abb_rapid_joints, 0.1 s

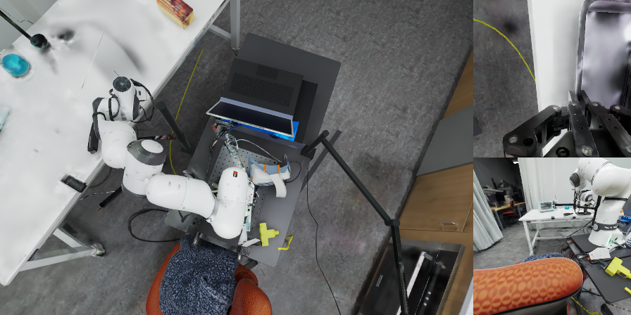R joints -77 60 -47 -89 70 140 40, 696 -319 29, 33 -8 -94, 91 -23 34, 8. Camera -43 61 1273, 9 -23 -97, -94 -34 0
MoveAbsJ [-77.1,60.2,-46.9,-89.1,69.8,140.5,40.4], vmax, fine, tool0;
g_MoveTo 8.2;

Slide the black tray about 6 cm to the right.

g_MoveTo 36.2;
